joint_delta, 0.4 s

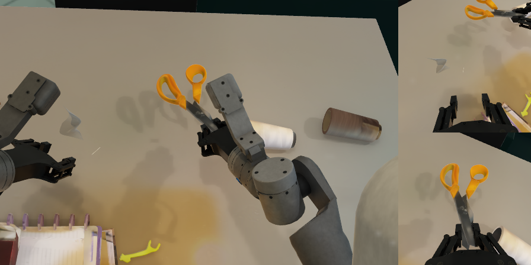R joints 11 -10 -29 -86 -12 46 -7, 542 45 97, 81 22 -54, 38 -90 21, 18. L joints -41 87 63 -110 -73 24 -12, 447 302 153, 59 -42 -69, -57 -82 0, 41. Camera -1 194 854, 57 -13 -81, -8 -99 11

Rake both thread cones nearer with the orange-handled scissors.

R501498506572588403477482 L500500500500500500500501
